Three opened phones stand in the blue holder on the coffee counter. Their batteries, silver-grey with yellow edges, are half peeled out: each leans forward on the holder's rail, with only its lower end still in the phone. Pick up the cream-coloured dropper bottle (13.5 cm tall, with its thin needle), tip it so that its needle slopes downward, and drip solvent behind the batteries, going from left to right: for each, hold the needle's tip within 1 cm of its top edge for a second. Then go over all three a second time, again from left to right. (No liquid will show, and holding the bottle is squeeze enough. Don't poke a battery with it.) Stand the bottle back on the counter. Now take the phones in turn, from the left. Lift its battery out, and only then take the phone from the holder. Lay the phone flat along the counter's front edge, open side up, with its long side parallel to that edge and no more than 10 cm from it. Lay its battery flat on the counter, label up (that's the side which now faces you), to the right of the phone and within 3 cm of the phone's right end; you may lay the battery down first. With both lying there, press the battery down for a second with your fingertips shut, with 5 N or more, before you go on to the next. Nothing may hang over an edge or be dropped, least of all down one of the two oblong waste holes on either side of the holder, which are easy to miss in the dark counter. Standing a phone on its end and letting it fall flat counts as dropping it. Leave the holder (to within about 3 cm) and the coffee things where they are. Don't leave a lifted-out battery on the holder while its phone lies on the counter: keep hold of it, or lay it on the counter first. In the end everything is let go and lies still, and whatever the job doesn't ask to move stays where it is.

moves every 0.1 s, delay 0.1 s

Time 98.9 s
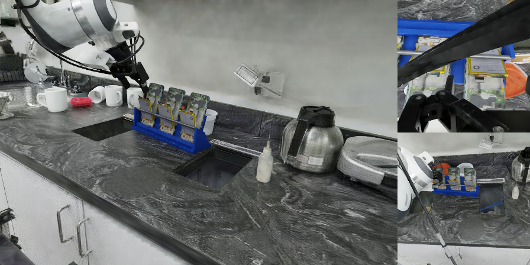C520 R450543455532586539421502561088e403431335

R502510510503503499500
R504509509502502498500
R505509508
R505509508
R504509508
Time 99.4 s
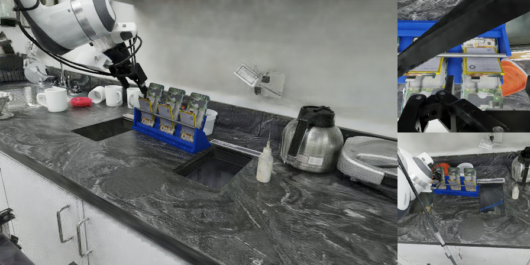C520 R449543456532586540422500563088e403431336

R504508508
R504505507
R503502506
R502500503
hold
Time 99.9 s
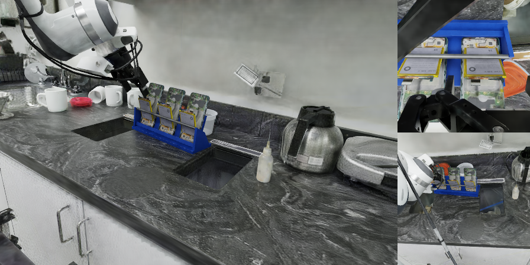C520 R450546458534585540423501564088e402433339

hold
R499499498
R499499498
R499499498
R499499498
R499499498
R499499498
R499499498
R499499498
R503508503
R505516506
R508522509
R508521509
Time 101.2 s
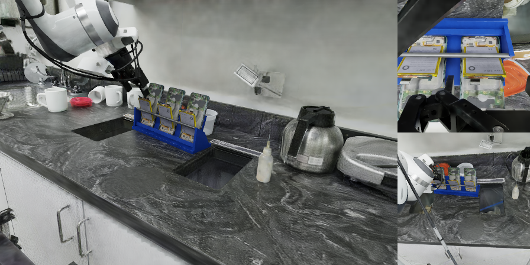C520 R451547459534585541423501564088e402433340

R509521510
R508518512
R508516513
R507515513
R507515512
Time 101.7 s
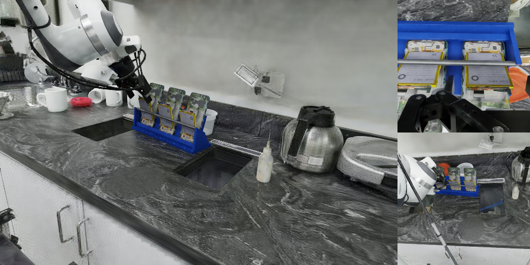C520 R453552460534585541423501563088e402435345

R506515512
R506515511
R505514511
R505511509
R504509508
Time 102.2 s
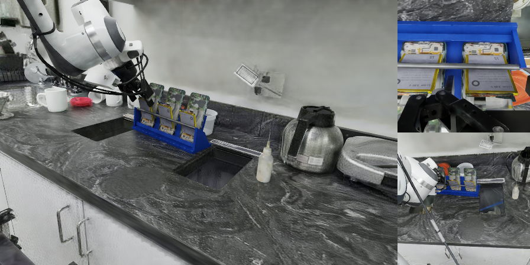C520 R454555461535585540423501563088e402437349

R503507507
R502506507
R502506507
R502506506
R503505505
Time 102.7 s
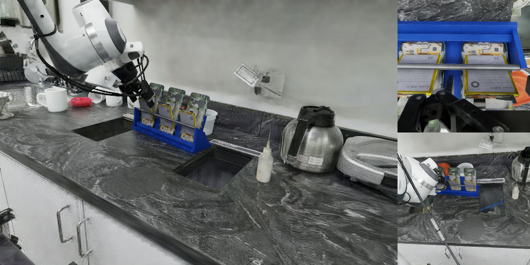C520 R454556462534585541423501564088e402438350

R502504504
R502502502
hold
hold
hold
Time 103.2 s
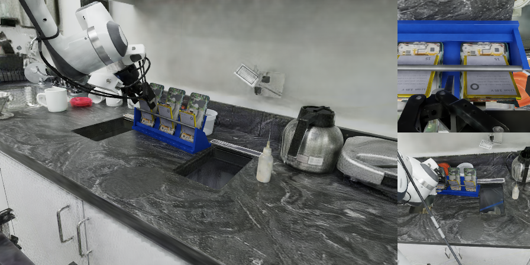C520 R455558464534585540423501564088e402439352

hold
hold
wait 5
R499499499500500501460
R499499499500500501460
R499499499500500501460
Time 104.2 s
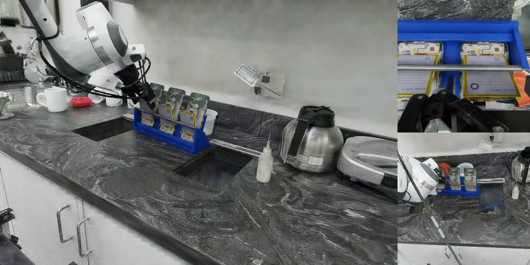C520 R455558464534585541423500564081e402439352

R499498499500500500460
R499498499500500500460
R499499498500500500460
R499499498500500500460
R499499498500500500460
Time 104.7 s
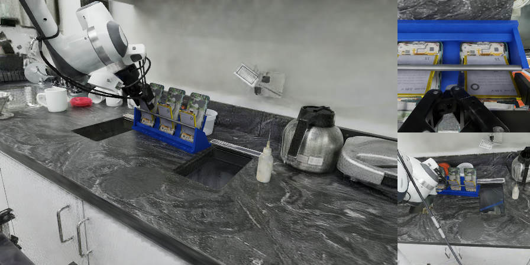C520 R455558464534585541423500564063e403439352

hold
R499500498
hold
hold
R499492498
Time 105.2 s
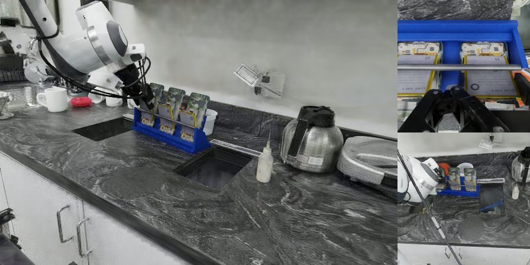C520 R455557464534585541423500564063e403439351

R499483497
R496462495
R495444492
R495452491
R497468491
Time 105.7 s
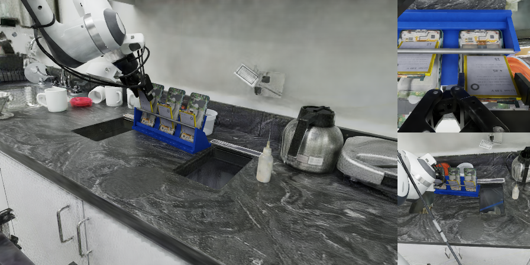C520 R454547464534584542423500564063e403436346

R499488492
R500501495
R501505497
R502504499
R502502501
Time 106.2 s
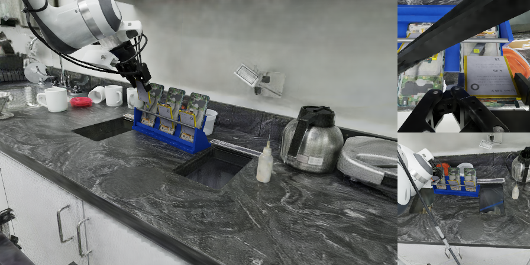C520 R453541461534585541423500563063e403433339

R502501502
R502500502
R502500503
R501500503
R501500503
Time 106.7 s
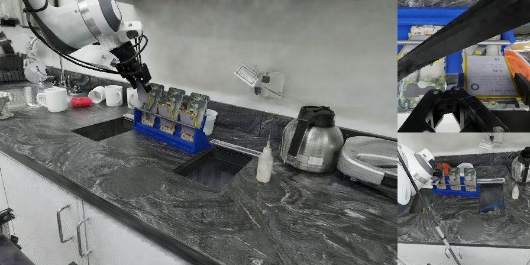C520 R453542461533585541423500564063e403433339

R501500503
R501500503
R501501502
R501501502
hold
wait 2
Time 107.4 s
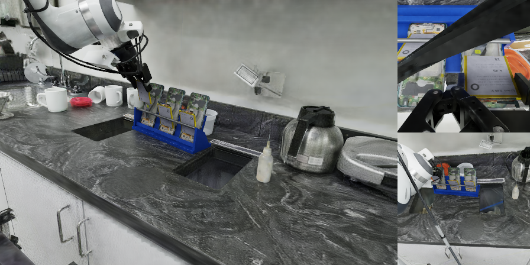C520 R453542462534585541423500564063e403433340

hold
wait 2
R491495489496497499490
R482489477492495499490
R474483468489492498490
R469482461485489498490
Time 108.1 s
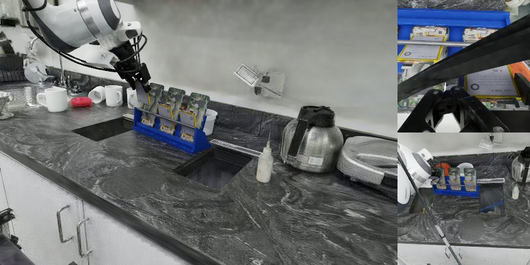C520 R452542460534586537422504562063e403432338

R467487456482487498490
R468496457480485498490
R470504460479485498490
R473510464479484498490
R475512467479484498490
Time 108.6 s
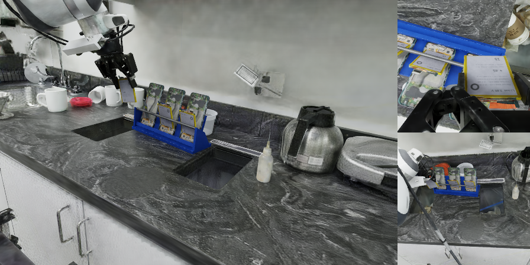C520 R442540448533592520413521545063e402430331

R477512470479484498490
R479511472479485497490
R480511475479485497490
R481511477479485496490
R482513480478485496490
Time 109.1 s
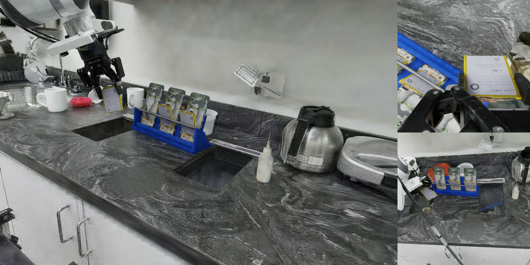C520 R433545437534594500408533520063e400430331

R482514481478485496490
R483514482478485496490
R483514482478485496490
R484514482479485496490
R484514483479485496490
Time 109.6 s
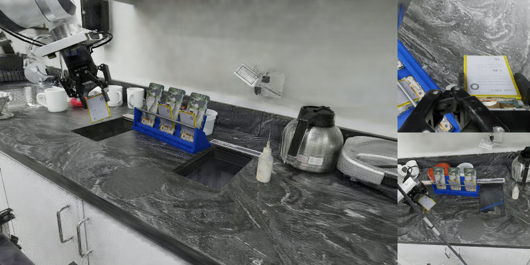C520 R425550428539590480408538491063e396431337

R485514483479485495490
R485513483479485495490
R486513483479485495490
R487512484479484494490
R488511484479484494490
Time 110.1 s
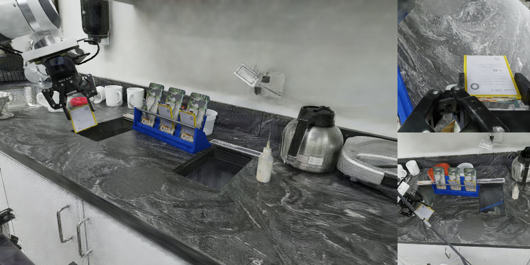C520 R417556420546581464413533463063e392435344

R489511485479484493490
R490511486479483493490
R491511487479483492490
R492512489480483492490
R493513490480483492490
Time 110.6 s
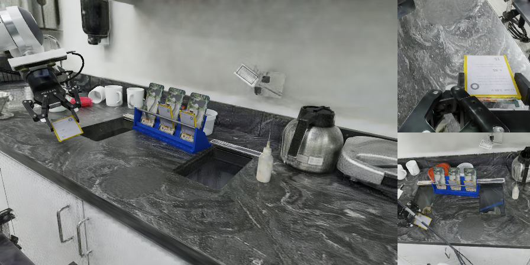C520 R409561411557567452424521439063e387440352

R495516493480483493490
R497519495480482493490
R500521499481483493490
R502519502484485493490
R503516504487487494490
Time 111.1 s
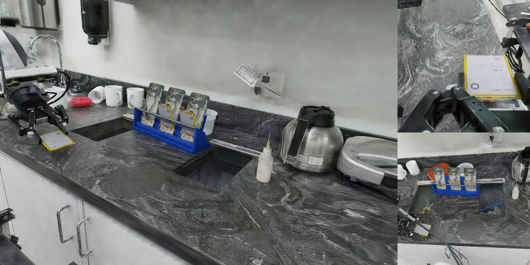C520 R404569405569551448438505422063e381447360

R505510507491490495490
R506507509496493495490
R507505510499495496490
R507504510501496496490
R507504509501497496490
